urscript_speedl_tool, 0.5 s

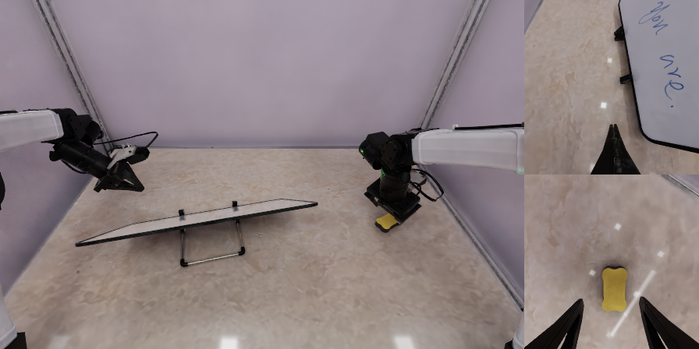R 333 533 471, 28 94 18, 53 0 -85, 68. L -328 482 515, 65 76 8, 15 -2 -99, 0. Camera 583, 0 65 76, 100 1 0

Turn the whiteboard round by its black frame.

speedl(in_tool([0.002, 0.000, -0.001, 0.00, 0.00, 0.00]), a=5) # right
rq_move(69) # right
speedl(in_tool([-0.005, -0.003, 0.005, -0.04, -0.01, 0.03]), a=5) # left
rq_move(255) # left
